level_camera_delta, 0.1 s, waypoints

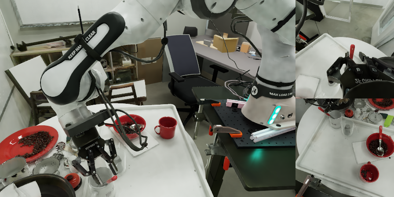R -119 462 331, 50 70 -50, -71 0 -71, 42. Camera 626, 0 51 86, 100 0 0

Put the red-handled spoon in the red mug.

R484474516501499501499
